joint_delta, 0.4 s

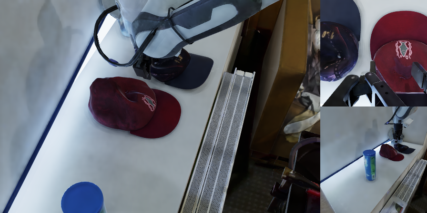R joints -19 25 5 -103 -18 129 -7, 628 -203 179, -1 -21 -98, -5 98 -20, 58. Camera 349 439 848, 24 -60 -77, -93 -37 0

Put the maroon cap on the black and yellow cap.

R483591536649599390468499
